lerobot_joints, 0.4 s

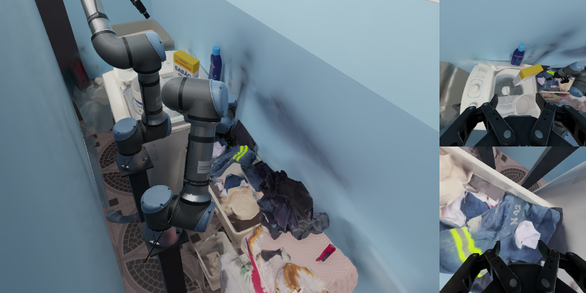R joints -41 -119 -109 -38 99 204, 458 154 189, -6 16 -98, -42 89 17, 87. L joints -1 -83 -64 -124 62 89, 263 596 758, 47 -2 -88, 1 -100 3, 88. Camera -124 -990 1306, 33 67 -66, 89 -45 0
{"right_j1.pos": -40.8, "right_j2.pos": -118.7, "right_j3.pos": -108.8, "right_j4.pos": -37.7, "right_j5.pos": 98.7, "right_j6.pos": 204.1, "right_grip.pos": 99, "left_j1.pos": -0.6, "left_j2.pos": -82.5, "left_j3.pos": -64.4, "left_j4.pos": -124.2, "left_j5.pos": 62.1, "left_j6.pos": 88.7, "left_grip.pos": 100}

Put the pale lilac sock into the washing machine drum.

{"right_j1.pos": -34.8, "right_j2.pos": -128.1, "right_j3.pos": -100.7, "right_j4.pos": -42.7, "right_j5.pos": 92.6, "right_j6.pos": 229.0, "right_grip.pos": 99, "left_j1.pos": -0.6, "left_j2.pos": -82.5, "left_j3.pos": -64.4, "left_j4.pos": -124.2, "left_j5.pos": 62.1, "left_j6.pos": 88.7, "left_grip.pos": 100}
